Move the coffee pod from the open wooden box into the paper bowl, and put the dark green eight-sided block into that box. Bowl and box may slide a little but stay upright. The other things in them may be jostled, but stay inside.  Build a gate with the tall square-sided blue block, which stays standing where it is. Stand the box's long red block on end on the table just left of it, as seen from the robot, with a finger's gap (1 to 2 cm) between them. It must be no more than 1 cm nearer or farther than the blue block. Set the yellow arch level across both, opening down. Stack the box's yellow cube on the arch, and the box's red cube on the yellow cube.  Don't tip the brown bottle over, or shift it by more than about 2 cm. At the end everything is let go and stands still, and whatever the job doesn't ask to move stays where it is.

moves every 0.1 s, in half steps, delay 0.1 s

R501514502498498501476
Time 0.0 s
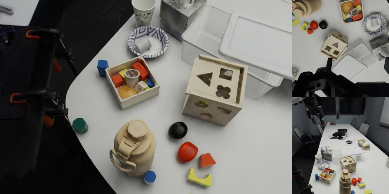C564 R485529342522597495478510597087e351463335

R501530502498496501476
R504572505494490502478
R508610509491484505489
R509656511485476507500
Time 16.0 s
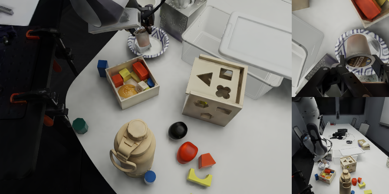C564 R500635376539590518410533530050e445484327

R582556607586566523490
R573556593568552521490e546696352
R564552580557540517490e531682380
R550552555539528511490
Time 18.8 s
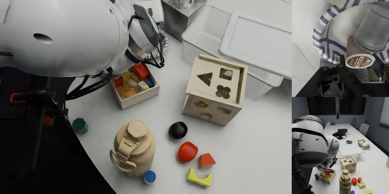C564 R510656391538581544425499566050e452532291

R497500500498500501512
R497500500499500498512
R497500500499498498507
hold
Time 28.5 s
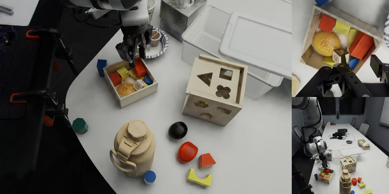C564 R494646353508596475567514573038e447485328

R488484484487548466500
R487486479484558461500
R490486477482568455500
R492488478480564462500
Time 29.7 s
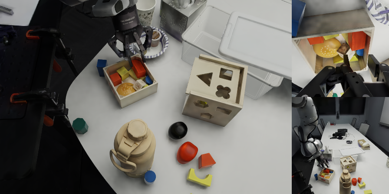C564 R494645352521588457593494535038e447484339

R492494497
R492494497
R493494498
R494494500
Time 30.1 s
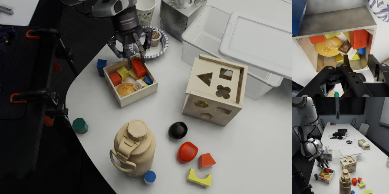C564 R493645351521588457594495534038e447484339

R498496501
hold
hold
hold
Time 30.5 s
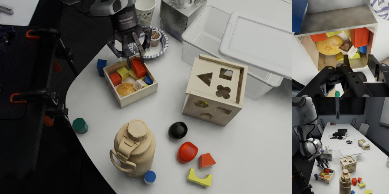C564 R493644351521588456594495534038e447483339

hold
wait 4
R500502500502492506538
R498502501502484511538
R498502504505458527536
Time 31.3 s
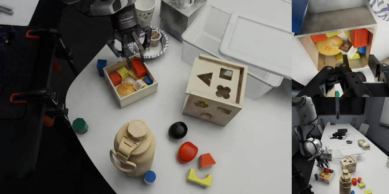C564 R493644351521588457593495535050e447483339

R498500507510436542526
R498498507513420552517
R502496499513434542509
R501496502515432542500
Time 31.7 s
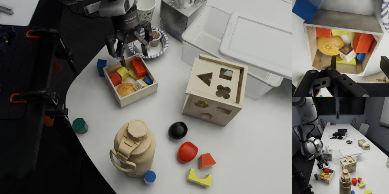C564 R492645352514592464578512562076e446483336

R500496506513444534500
R499500511516434537500
R502500511514444528500
R500502513516434534500
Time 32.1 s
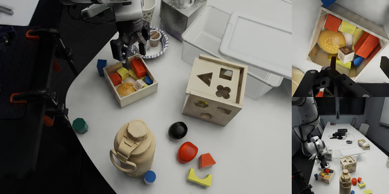C564 R492644352507596472555520581077e446482331

R502504511516444528500
R500510513520432533500
R502514511519444526500
R502520514523434533500
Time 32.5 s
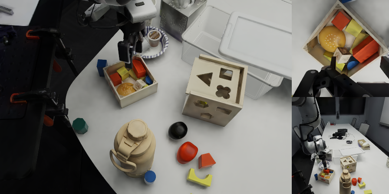C564 R491643353500597477527522594077e445483327

R506520513522446526500
R509524516527430532500
R510526512529420533500e519550430
R510524512525430529500e519548439
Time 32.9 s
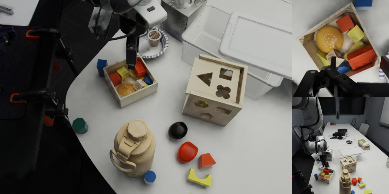C564 R490645354491599486495514599077e446486320

R512524511526432527500
R512524511526432527500
R513520512524442524500
R516518510521454519500
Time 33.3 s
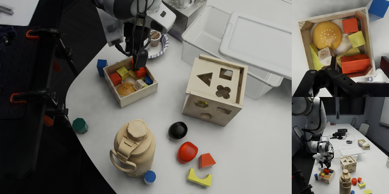C564 R489647355481598491462501593077e447490314

R518514508516472513500
R517510507511482506500
R515506505508490503500
R515504503507492502500
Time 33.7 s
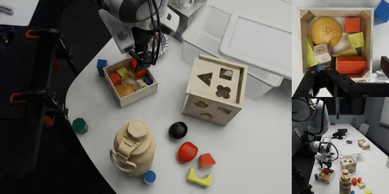C564 R489649355477597493453495588077e449494311

R515502503506494500500
R516502500504496502500
R513502500
R510504499
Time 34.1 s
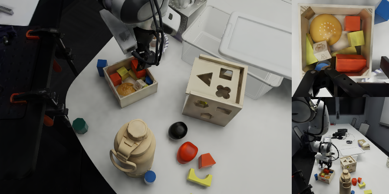C564 R490648355477597494452494587077e449495310

R504504502
hold
hold
hold
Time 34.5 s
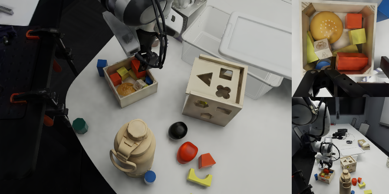C564 R491649356476597495452492587077e449496309

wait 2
R500498497
R500498497
R500498497
R500498497
R500498497
R500498497e501482528
R500498497e503470556
R502496496e503460582
